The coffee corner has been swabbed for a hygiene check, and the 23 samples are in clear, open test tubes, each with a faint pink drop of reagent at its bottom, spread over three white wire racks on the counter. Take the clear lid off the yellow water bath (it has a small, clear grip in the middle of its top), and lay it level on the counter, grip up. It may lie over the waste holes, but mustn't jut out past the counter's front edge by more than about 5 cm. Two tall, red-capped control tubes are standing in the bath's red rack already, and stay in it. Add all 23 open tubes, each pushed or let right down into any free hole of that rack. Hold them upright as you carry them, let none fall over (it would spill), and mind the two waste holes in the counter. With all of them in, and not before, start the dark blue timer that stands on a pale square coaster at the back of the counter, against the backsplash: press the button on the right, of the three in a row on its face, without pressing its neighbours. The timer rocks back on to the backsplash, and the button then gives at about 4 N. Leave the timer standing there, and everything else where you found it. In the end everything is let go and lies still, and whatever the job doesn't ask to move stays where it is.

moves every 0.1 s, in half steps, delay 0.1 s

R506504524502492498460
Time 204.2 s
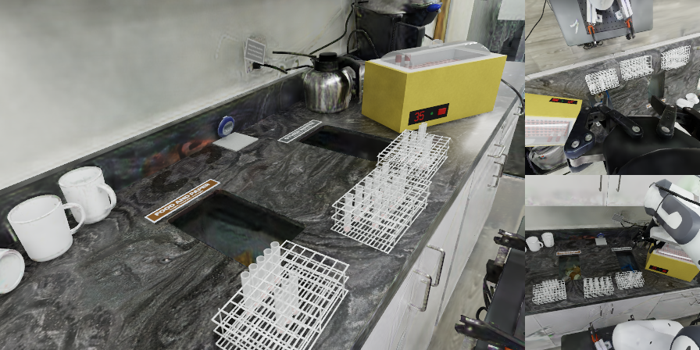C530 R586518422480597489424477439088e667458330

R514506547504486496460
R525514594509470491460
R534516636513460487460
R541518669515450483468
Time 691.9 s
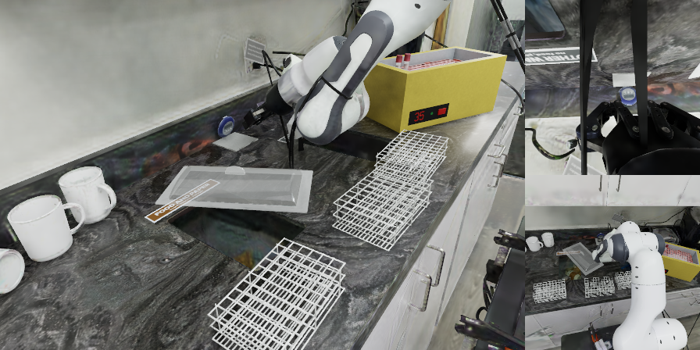C530 R485590480439562550434497425040e589491396

R494496494508492497500
R496498496506494498500
R496500496
hold
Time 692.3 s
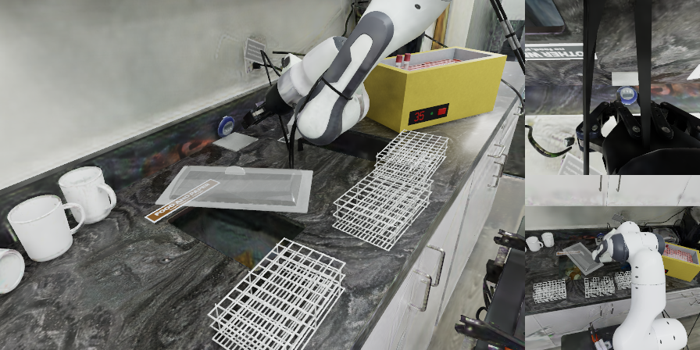C530 R484589480439561550436499423040e589492396

hold
hold
hold
R491512509500500500460
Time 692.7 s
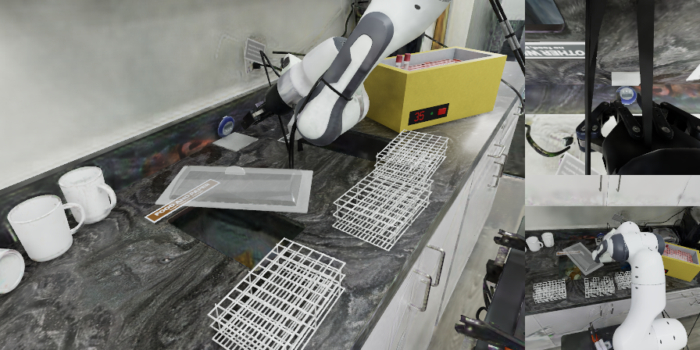C530 R484589479438561550437500423040e589492396

R481524517500498500460
R472536526500498500463
R466546535498498500473
R463548539498498500482
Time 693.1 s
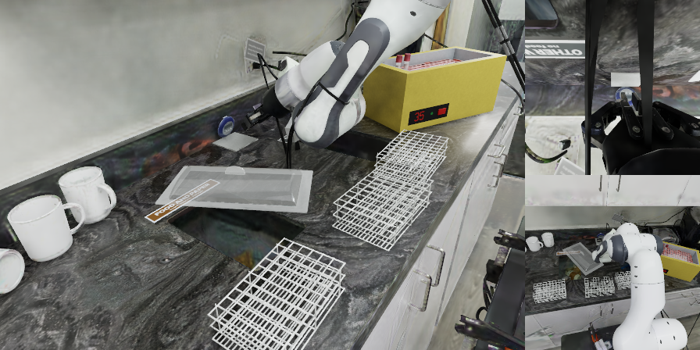C530 R482592481438560550438500422013e588495397

R461546539498498500491
R463534537
R464526533
R468516526
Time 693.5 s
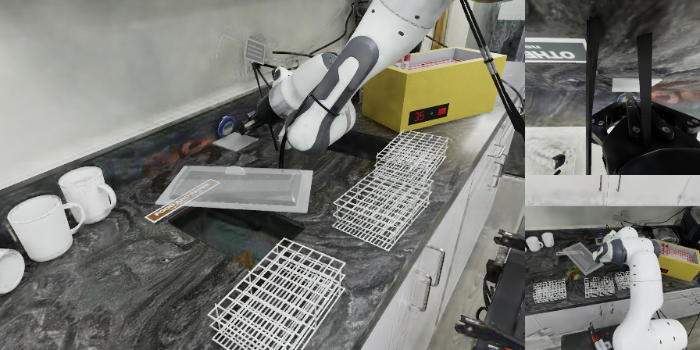C530 R477598485437560550438500421000e586503401

R472510522
R477508518
R483508515
R487508511
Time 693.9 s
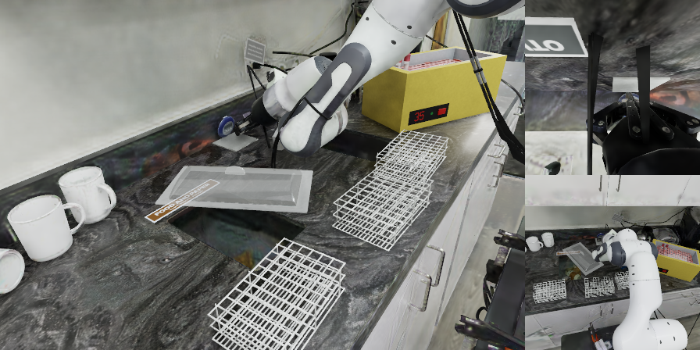C530 R474599488437559550438500421000e585508402

R489508509
R492506507
R494506504
R496506502
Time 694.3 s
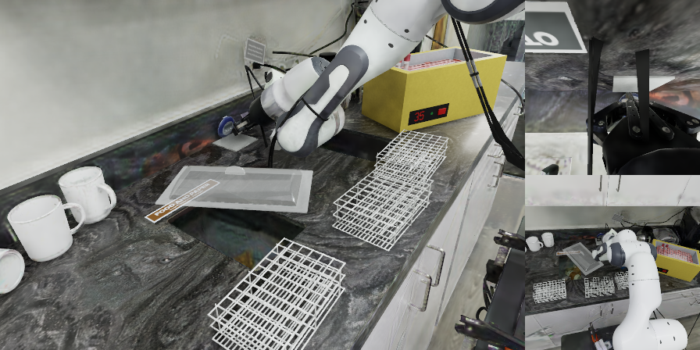C530 R473599490436559550438500421000e585510403

R498506500
R498506500
R498504500
hold
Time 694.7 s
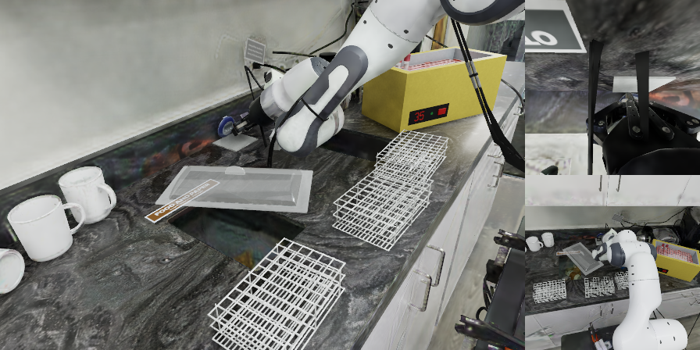C530 R472600490437559550438500421000e585510403

hold
hold
hold
R500498498
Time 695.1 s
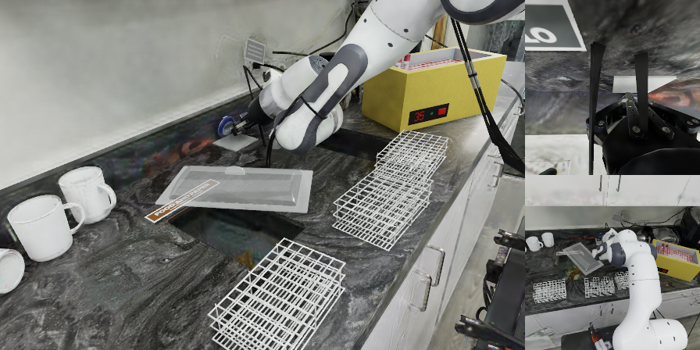C530 R472600490437560549438500421000e585510403

R498496500
R496494500
R496492502
R496492502
R496492502
R496490502
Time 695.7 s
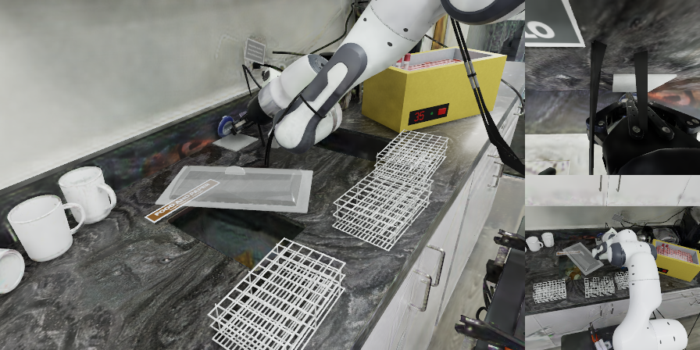C530 R472599490437560549438500421000e585510403

R496490502
R496490502
R496490502
R496488504
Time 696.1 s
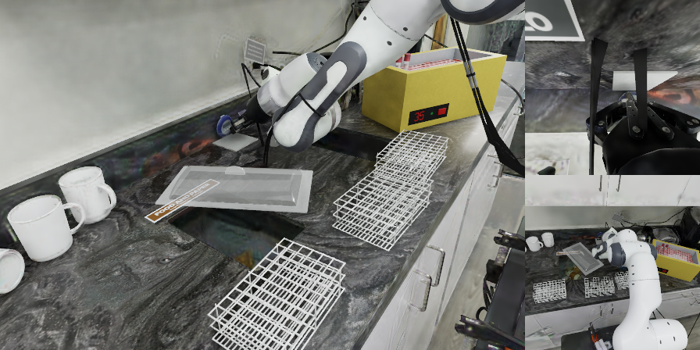C530 R471598491437560549438500421000e585510403

R494488504
R496490504
R498492502
R498492502
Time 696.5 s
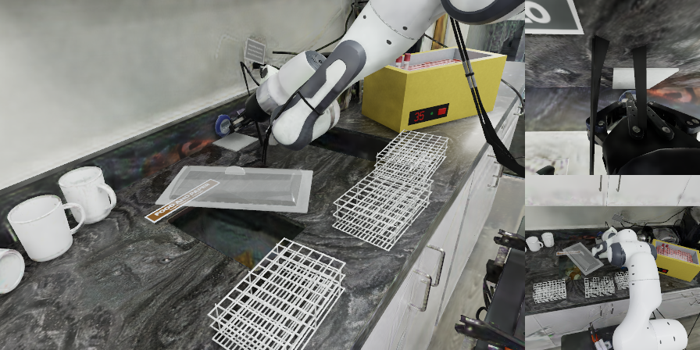C530 R471598491437561549438500421000e585510403

R498492502
R498492502
R498492502
R498492502
R500492502
R500492500
R502490498
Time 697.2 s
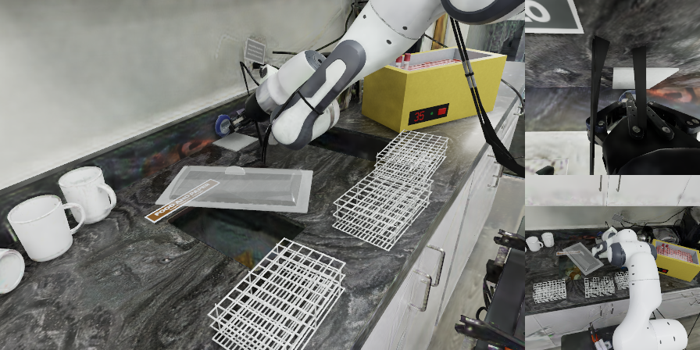C530 R471598491437561549438500421000e585510403

R506492496
R510492493
R513494489
R519494487
R523496482
R526498478
R528504478
R528514478
R525518480
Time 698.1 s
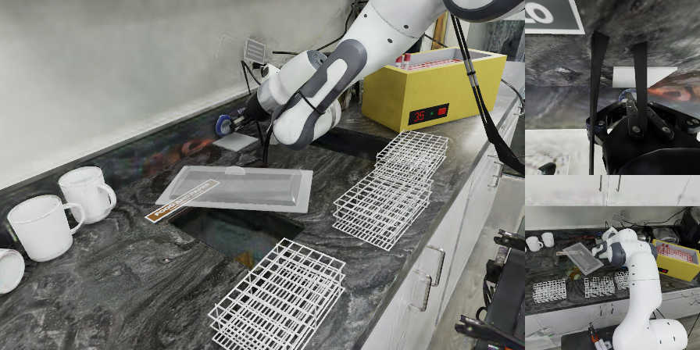C530 R471597491437560549438500421000e585509403

R519518485
R513516489
R509514491
R508516493
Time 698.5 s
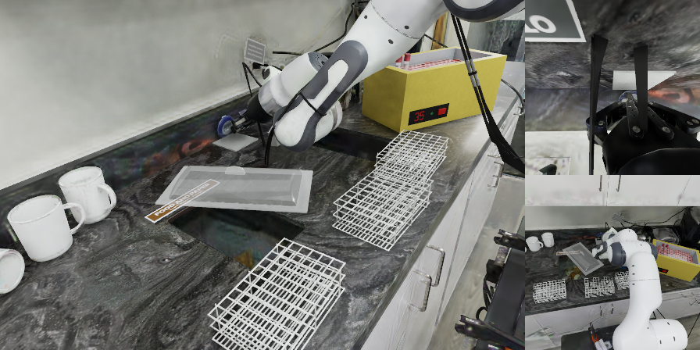C530 R472598490437560549438500421000e585509403

R506516496
R506516496
R504516496
R504516496
R504516496
R504516498
R504516496
R504514498
R504510498
R502506498
hold
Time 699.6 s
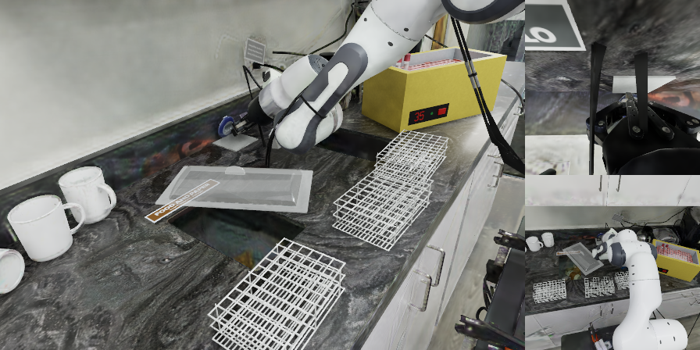C530 R472600490437561549438500421000e585510403

hold
hold
hold
hold
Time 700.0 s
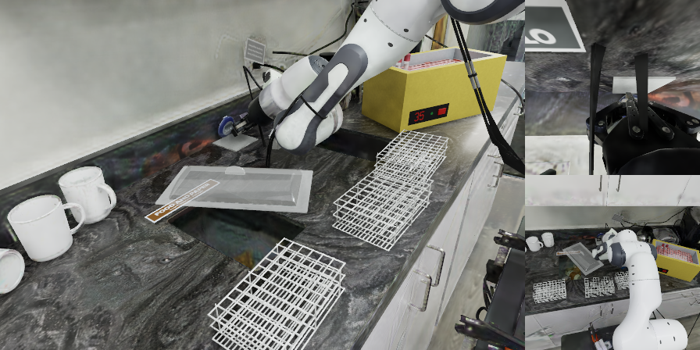C530 R472600490437561549438500421000e585510403

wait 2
R500498500
R498496502
R498494502
R496492504
R494490504
R494488504
R494488504
R494488504
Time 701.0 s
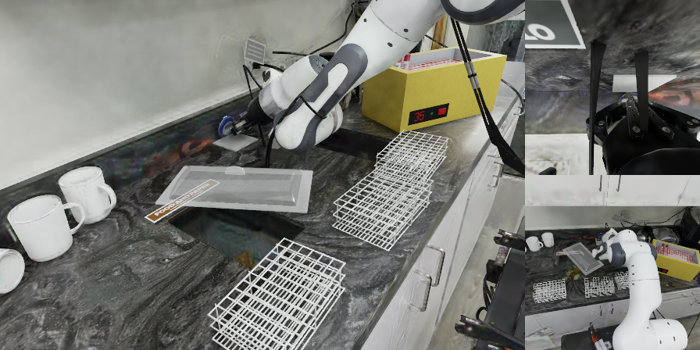C530 R472599490437560549438500421000e585510403

R492486505
R492486507
R492486507
R492488507
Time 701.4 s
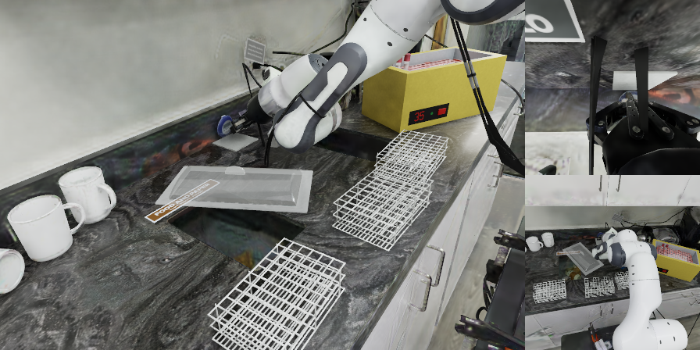C530 R471598491436559549438500421000e585510403

R494490504
R494494502
R496496502
R496496502
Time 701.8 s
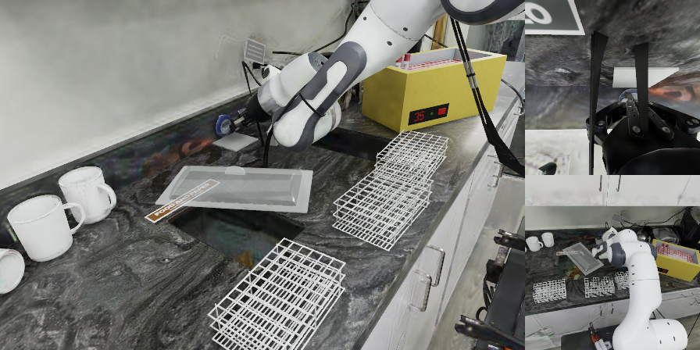C530 R471597491436559550438500421000e585510403

R496498502
R498496500
R498496500
hold
